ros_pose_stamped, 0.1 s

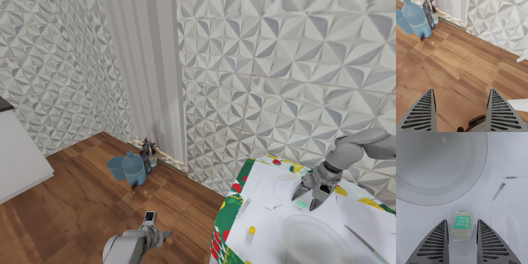R 492 -453 20, 6 8 -99, 57 81 10, 66. L 442 218 -152, 51 -2 -86, -1 -100 2, 119. Base. Camera 47 23 692, 84 1 -54, 0 -100 0
right_pose: {position: {x: 0.4916, y: -0.4528, z: 0.0202}, orientation: {x: 0.303, y: 0.952, z: 0.048, w: 0.016}}
right_gripper: {position: 0.0663}
left_pose: {position: {x: 0.4418, y: 0.2178, z: -0.1518}, orientation: {x: 0.965, y: -0.002, z: 0.262, w: 0.011}}
left_gripper: {position: 0.1189}
base: {forward: 0.0000, left: 0.0000, turn_left: 0.000}

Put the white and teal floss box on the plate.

right_pose: {position: {x: 0.4923, y: -0.4546, z: 0.0194}, orientation: {x: 0.304, y: 0.951, z: 0.047, w: 0.016}}
right_gripper: {position: 0.0385}
left_pose: {position: {x: 0.4417, y: 0.2178, z: -0.1518}, orientation: {x: 0.965, y: -0.002, z: 0.262, w: 0.011}}
base: {forward: -0.0001, left: 0.0000, turn_left: 0.000}
